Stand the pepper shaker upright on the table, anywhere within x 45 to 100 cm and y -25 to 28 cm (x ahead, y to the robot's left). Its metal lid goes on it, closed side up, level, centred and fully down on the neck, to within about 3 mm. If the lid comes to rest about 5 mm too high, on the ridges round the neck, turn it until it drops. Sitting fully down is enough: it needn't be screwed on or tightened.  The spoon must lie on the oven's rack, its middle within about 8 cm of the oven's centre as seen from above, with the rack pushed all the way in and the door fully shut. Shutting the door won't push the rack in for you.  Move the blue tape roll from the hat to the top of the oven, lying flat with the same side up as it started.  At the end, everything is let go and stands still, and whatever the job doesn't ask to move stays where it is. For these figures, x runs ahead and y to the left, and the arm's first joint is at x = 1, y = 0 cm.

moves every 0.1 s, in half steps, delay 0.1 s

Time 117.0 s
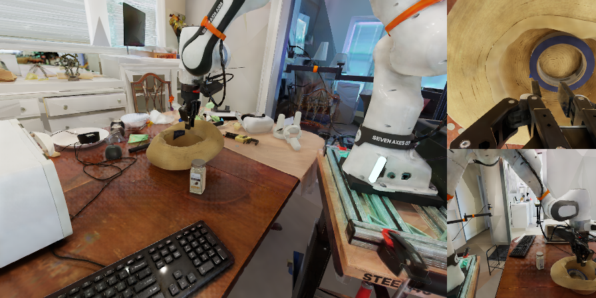C524 R470570457497600509467507406027e552434405

R491512501
R495506503
hold
hold
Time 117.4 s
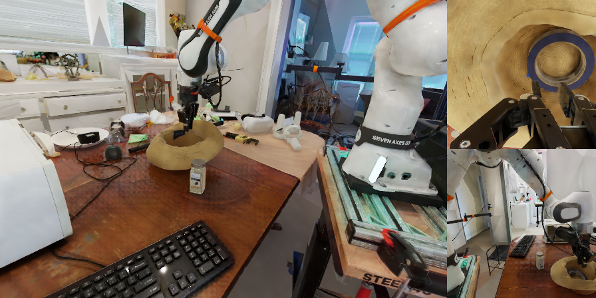C524 R468573458497600506469505405027e551436407

R501496497
R502496496
R503498498
R503498498
R503498498
R503498498
R503498498
R503498498
R507526503
R511554510
R514580515
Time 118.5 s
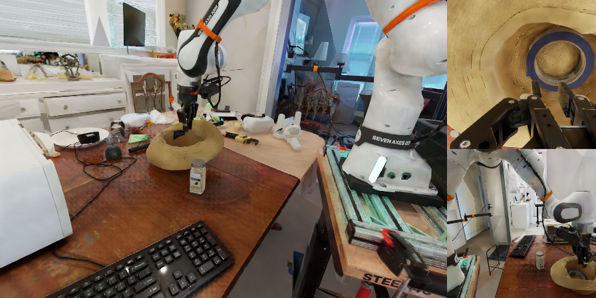C524 R468573457497600506469505405027e550437407

R512594519
R505580520
R497570518505500504500
R488558515505500504500
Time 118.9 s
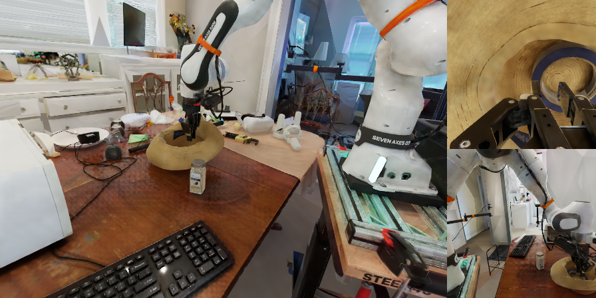C524 R472584459499600505468504405027e547441409

R484540512503500505500
R481538512
R481536512
R482536513
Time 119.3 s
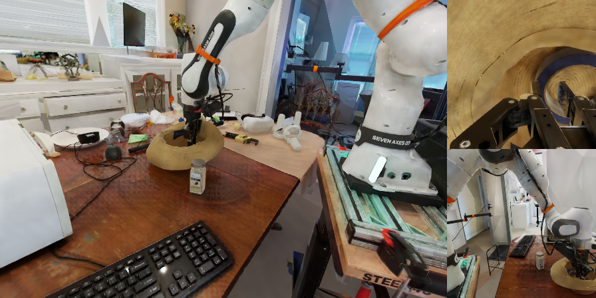C524 R472590459499600505468505405027e545445410

R484530512
R484528512
R484528512
R484528512
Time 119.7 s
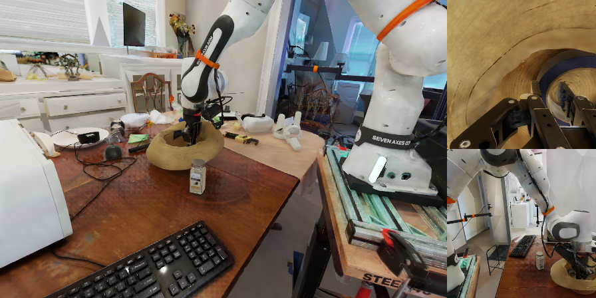C524 R472593459499600505468505406027e544447411

R484530512
R486528511
R486524511
R486520511
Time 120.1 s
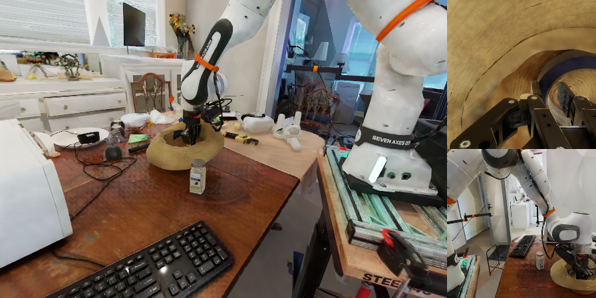C524 R472595459499600505468505406027e543449411

R486516511
R487512510
R487512510
R487512510
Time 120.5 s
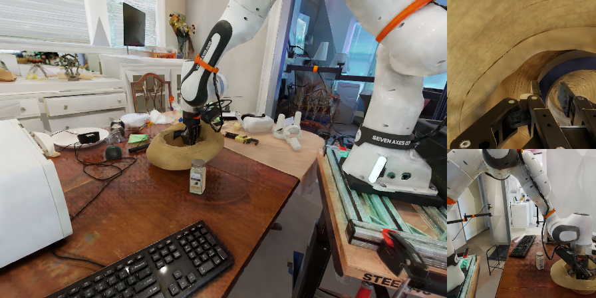C524 R472596459499600506468505406027e543450412

R489512509
R493510507
R495504503
hold
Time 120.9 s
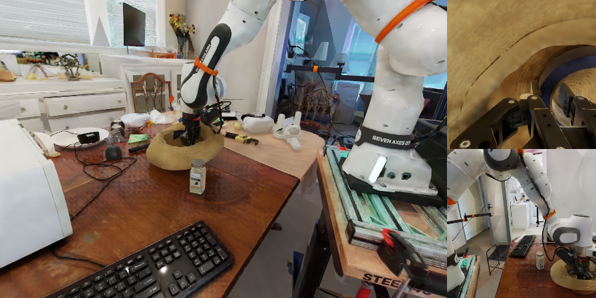C524 R471597460497600506468505405027e542451412

hold
R500496500
R502496499
R503498498
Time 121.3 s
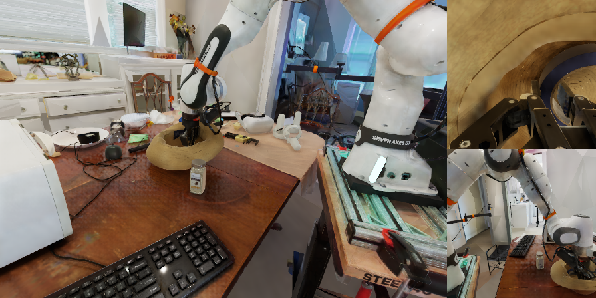C524 R470598461497600507468505405027e542452412

R503498498
R503498498
R503498498
R503498498
R503498498
R503498498500500500473
R503498498500500500473
R503498498500500500477
R503498498500500500480
